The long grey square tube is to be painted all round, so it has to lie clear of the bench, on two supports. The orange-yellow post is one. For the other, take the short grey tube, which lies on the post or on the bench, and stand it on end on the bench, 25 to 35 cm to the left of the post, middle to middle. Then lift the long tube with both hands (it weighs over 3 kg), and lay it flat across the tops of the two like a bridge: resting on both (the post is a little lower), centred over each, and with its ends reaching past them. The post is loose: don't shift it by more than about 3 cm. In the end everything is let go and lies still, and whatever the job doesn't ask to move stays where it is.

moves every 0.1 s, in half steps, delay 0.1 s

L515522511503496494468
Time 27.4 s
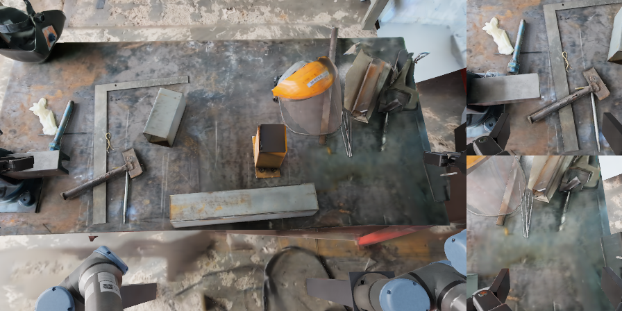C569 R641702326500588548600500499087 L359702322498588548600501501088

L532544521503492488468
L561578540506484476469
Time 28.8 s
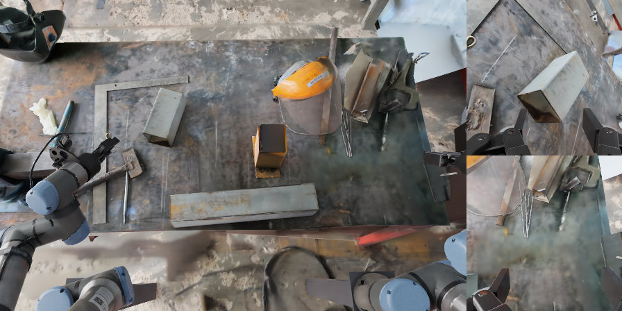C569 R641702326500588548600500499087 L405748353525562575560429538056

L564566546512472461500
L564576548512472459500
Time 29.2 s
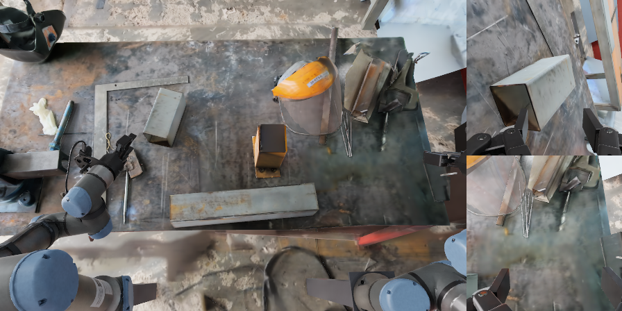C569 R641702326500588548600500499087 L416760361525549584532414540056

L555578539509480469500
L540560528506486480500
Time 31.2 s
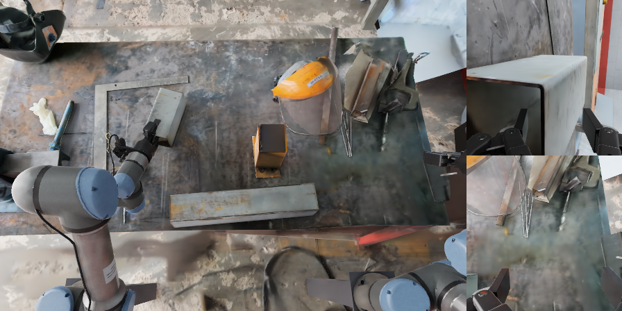C569 R641702326500588548600500499087 L430782386522538590509408537056

hold
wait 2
L500500500500500500460
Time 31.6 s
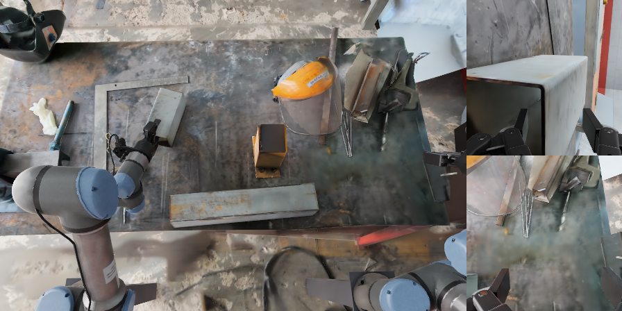C569 R641702326500588548600500499087 L430782386522539589509408537056

L500500500500500500460
L500500500500500500460
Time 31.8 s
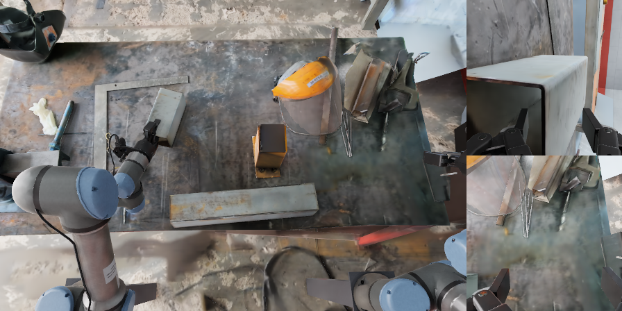C569 R641702326500588548600500499087 L430782386522539589509408537047

L500500500500500500461
L500500500500500500475
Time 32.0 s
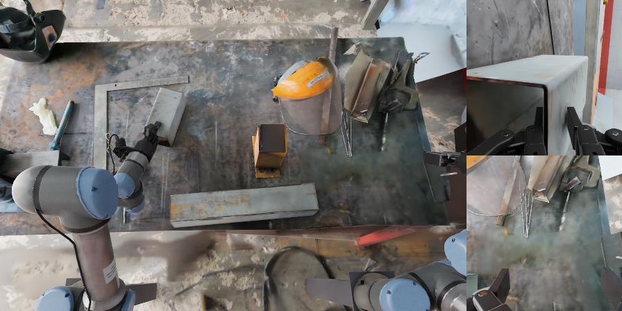C569 R641702326500588548600500499087 L430782386522539589509408537025

L500500498500500500477
L500502498500500500477
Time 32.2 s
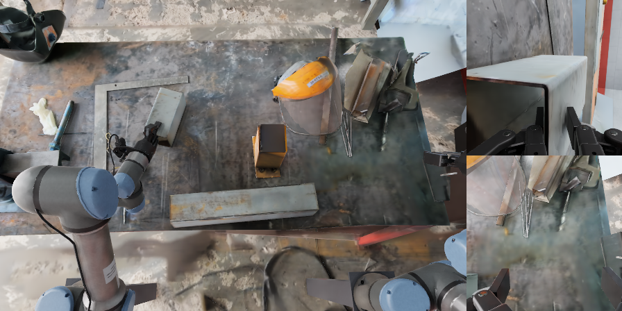C569 R641702326500588548600500499087 L430782386522538590509408537024

L500500498500500500477
hold
hold
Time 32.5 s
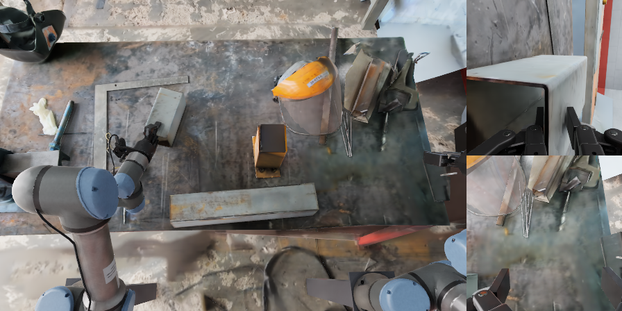C569 R641702326500588548600500499087 L430782386522538590509408537024

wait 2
L502490504
L501480506
L503468510
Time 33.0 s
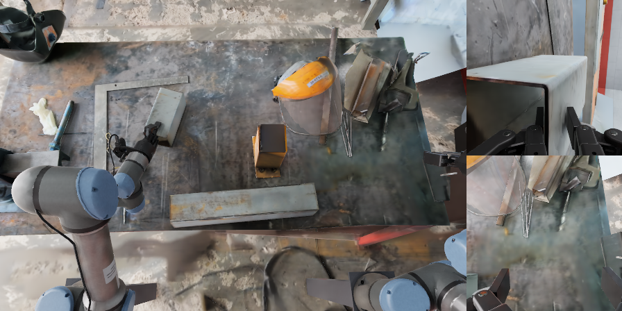C569 R641702326500588548600500499087 L430781386522539589509408538024

L503460512
L503456514500500500479
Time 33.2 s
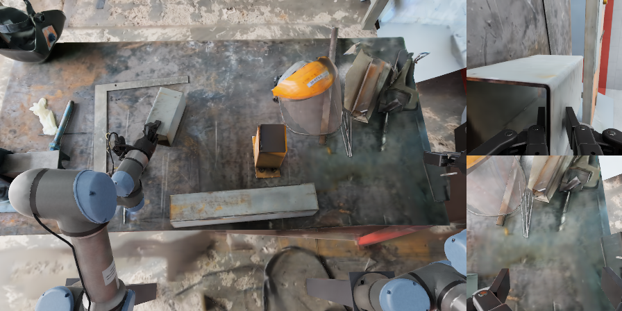C569 R641702326500588548600500499087 L431779387522539589509408538020

L503456514500500500481
L503456514500500500484
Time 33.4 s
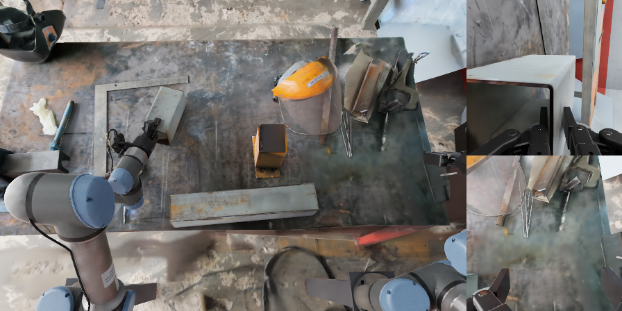C569 R641702326500588548600500499087 L431775388522539589509408538016

L503456514502500500486
L503454514502500500488
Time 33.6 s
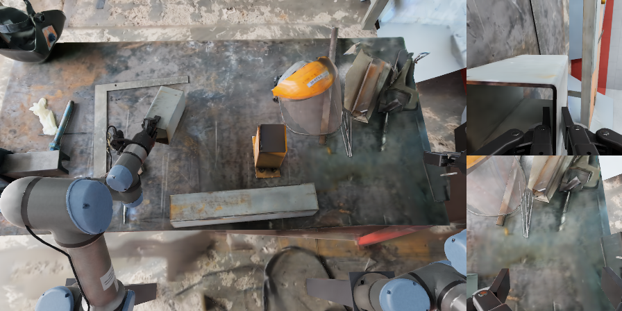C569 R641702326500588548600500499087 L431772389522540589510408539011

L503456514502500500491
L503452512496498502493
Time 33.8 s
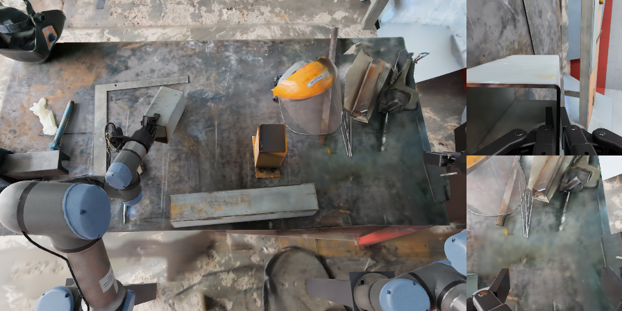C569 R641702326500588548600500499087 L431769390522540589510408538007

L503448508490498503495
L514434503477498506500
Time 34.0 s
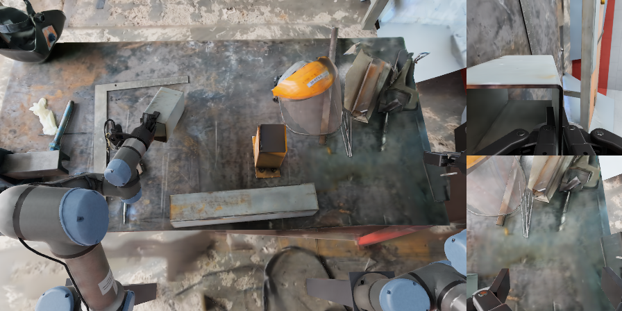C569 R641702326500588548600500499087 L432766391522542588510409541005

L522428500467498509500
L535428495459498510496
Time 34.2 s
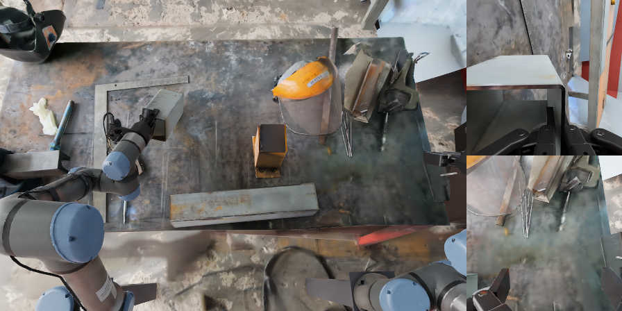C569 R641702326500588548600500499087 L433761391520550584512413549005

L539436495459496510496
L549450492457496510496
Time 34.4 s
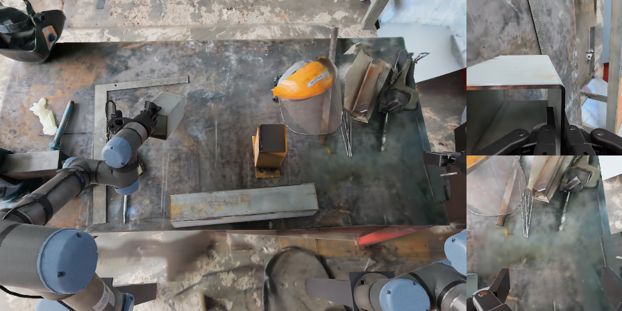C569 R641702326500588548600500499087 L436756390517562576514422561005

L555454493455496510496
L559464491451496510496
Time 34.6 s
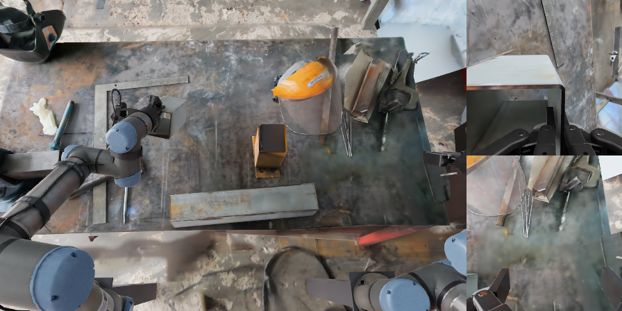C569 R641702326500588548600500499087 L440753389514573566516432572005

L561468491451496510496
L563482492451496510496
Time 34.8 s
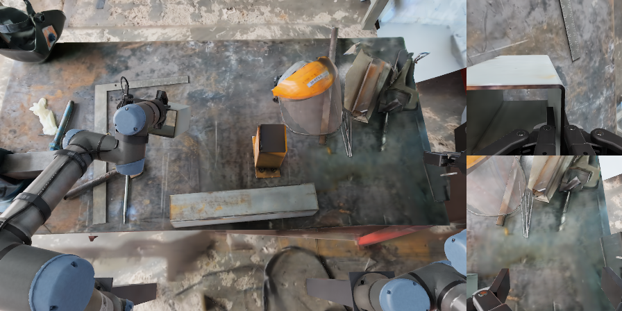C569 R641702326500588548600500499087 L444751388512581557517442580005

L563494492451496510496
L563506492449496509496
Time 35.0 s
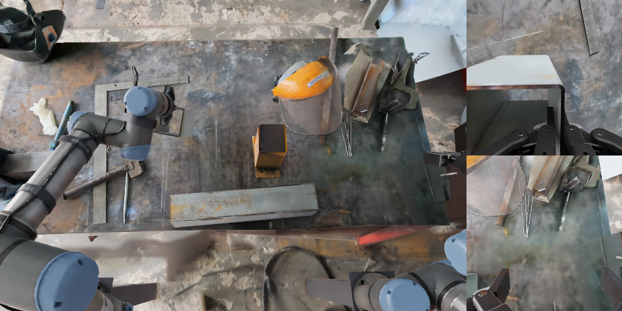C569 R641702326500588548600500499087 L451749387507592539517460590005

L561512491449496509496
L553524493453496508496
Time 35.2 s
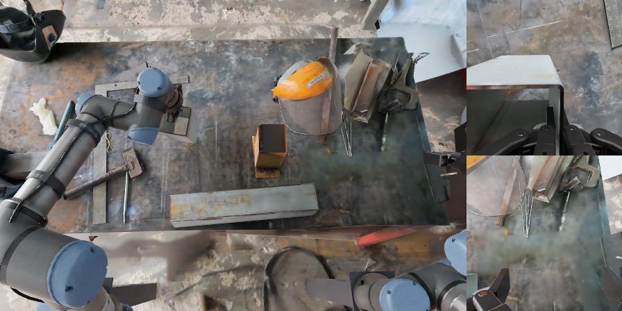C569 R641702326500588548600500499087 L457750386504597524517476596005

L547532494459496506496
L532540497472498503496
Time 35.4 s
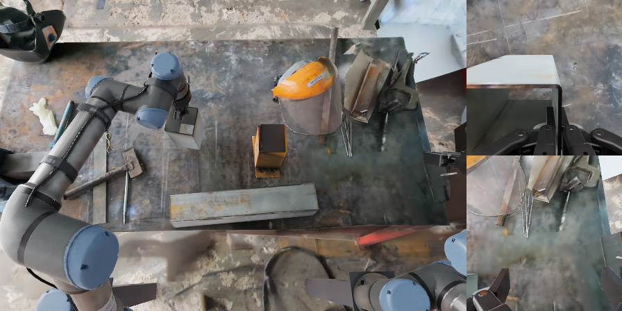C569 R641702326500588548600500499087 L461753385501600509516491598005

L526542498480498502496
L512536501492500501496
